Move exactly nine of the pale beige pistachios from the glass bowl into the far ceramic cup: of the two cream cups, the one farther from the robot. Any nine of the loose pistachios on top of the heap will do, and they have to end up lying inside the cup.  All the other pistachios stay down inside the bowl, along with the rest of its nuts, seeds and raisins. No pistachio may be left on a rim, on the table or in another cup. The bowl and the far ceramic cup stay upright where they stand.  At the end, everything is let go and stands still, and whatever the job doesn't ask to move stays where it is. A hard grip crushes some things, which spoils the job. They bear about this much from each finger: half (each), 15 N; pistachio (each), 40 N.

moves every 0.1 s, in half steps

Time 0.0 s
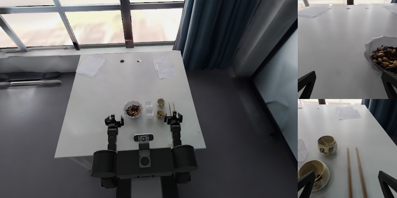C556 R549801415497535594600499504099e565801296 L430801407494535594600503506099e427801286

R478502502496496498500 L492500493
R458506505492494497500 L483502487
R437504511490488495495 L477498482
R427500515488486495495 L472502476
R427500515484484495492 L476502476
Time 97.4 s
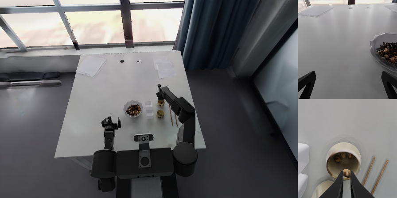C556 R529811456497599514594498533011e567737385 L424801403494534594600503506099e423800281

R490524493
R493522489
R491520487
R491520489
R491520487
R491520487
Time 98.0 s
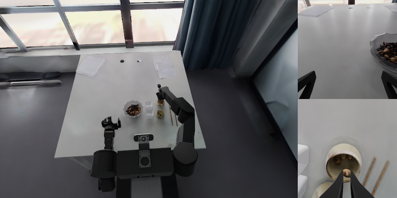C556 R529812456497599513594498533010e566737385 L424801403494534594600503506099e423800281

R491518489
R494510494
R498504498
hold
hold
R500514502
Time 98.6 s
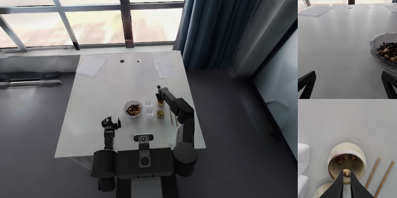C556 R528814455496599512594499533010e565738385 L424801403494534594600503506099e423800281

R498526504
R496534502
R498534502
R504528502
R506524500
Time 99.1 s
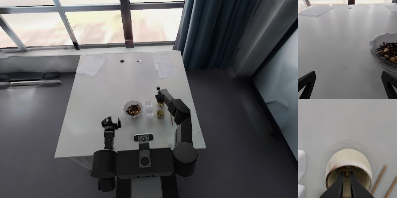C556 R527820456496599512594500533010e560741386 L424801403494534594600503506099e423800281

R506514500500500498506
R502506500500500498506
R502502500500500498505
hold
hold
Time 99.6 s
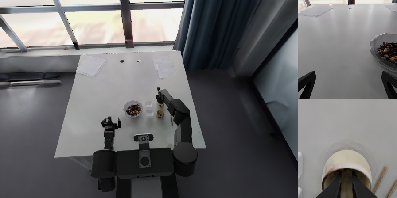C556 R527822456496599512595500532015e559741386 L424801403494534594600503506099e423800281

hold
R502494504
R505488510
R505466510
R503448508
R495422512504496502500
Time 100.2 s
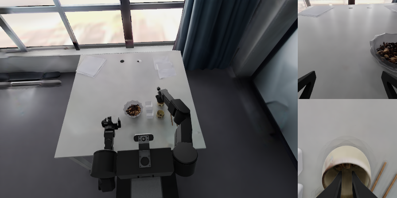C556 R528819455498600509595499532015e560740386 L424801403494534594600503506099e423800281

R493408516506494502500
R467428508510490501500
R440454496510488501500
R423476482508482499500
R417488480508480499500
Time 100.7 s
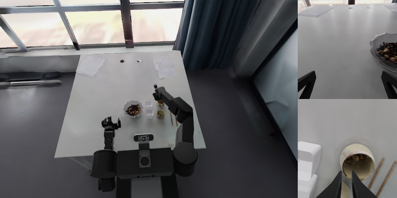C556 R520810454498599514593496537015e562737386 L424801403494534594600503506099e423800281

R413494480506480498500
R417498478506480496500
R422502476508480497500
R424504474508480497500
R426506473506480496500
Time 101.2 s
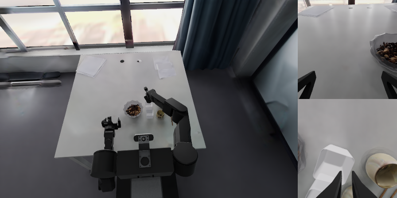C556 R502810449499598520586490550015e554738387 L424801403494534594600503506099e423800281

R422506472506478498500e464518497
R422504472506480498505e462518497
R420506468504484500505
R424500474506484498500
R430502477504484498500
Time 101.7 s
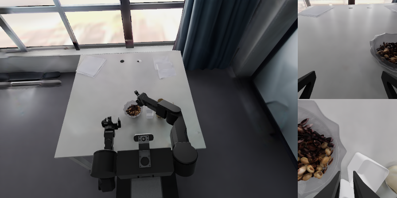C556 R484812444499597525578486561019e544741387 L424801403494534594600503506099e423800281

R457504485502490498500
R472514494502494498500
R484524501504496496500
R488526499
R486518495500496498500
